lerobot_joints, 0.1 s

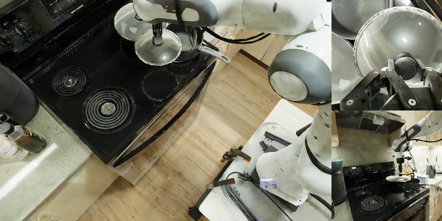R joints 7 23 -13 -92 6 113 -51, 664 -42 194, -1 0 -100, -71 70 1, 41. Camera 243 397 866, 27 -31 -91, -76 -65 0
{"j1.pos": 7.5, "j2.pos": 22.8, "j3.pos": -13.4, "j4.pos": -91.5, "j5.pos": 5.9, "j6.pos": 113.0, "j7.pos": -51.2, "grip.pos": 47}

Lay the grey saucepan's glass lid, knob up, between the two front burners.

{"j1.pos": 10.6, "j2.pos": 21.7, "j3.pos": -12.7, "j4.pos": -94.8, "j5.pos": 5.4, "j6.pos": 116.4, "j7.pos": -44.2, "grip.pos": 2}
